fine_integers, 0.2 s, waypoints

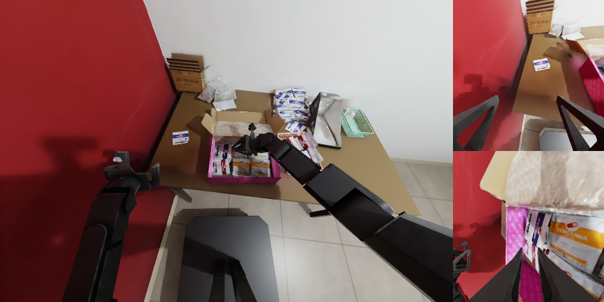R 546 -32 93, 20 76 -62, 8 -65 -76, 24. L 416 311 195, 85 12 -52, 4 -99 -15, 99. Base. Camera 219 24 637, 50 -2 -87, -2 -100 2
54615,-3172,9329,-22584,141,-2764,2427,41616,31113,19470,-26122,484,-14568,9896,0,0,0

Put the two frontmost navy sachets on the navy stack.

53942,-6921,12517,-22628,258,-2668,2518,41627,31087,19453,-26129,479,-14581,9896,0,0,-1
